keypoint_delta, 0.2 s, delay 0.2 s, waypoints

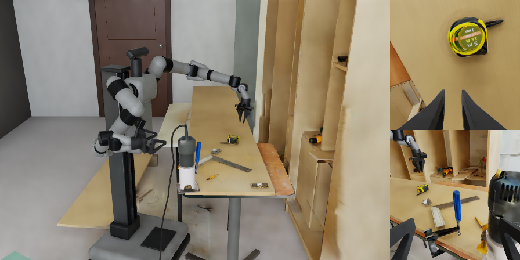R -155 577 1467, 86 3 50, 50 9 -86, 89. L 274 674 1997, -15 98 -14, -93 -9 35, 18. Camera 795, 0 34 94, 100 0 0

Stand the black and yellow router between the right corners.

R479555496541506466501492438 L500500501496500501504500498
